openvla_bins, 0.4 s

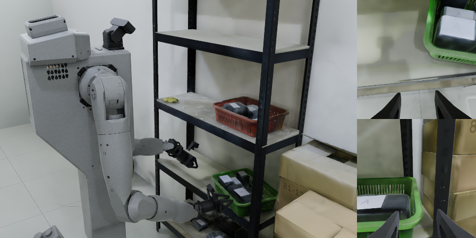R 245 389 1748, 95 -23 23, 30 33 -89, 41. L 87 256 1993, 61 55 58, 51 28 -81, 37. Base. Camera 1096, 0 -94 -34

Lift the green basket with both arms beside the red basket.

133 127 135 113 114 173 118 146 131 139 130 133 130 106 128 128 128
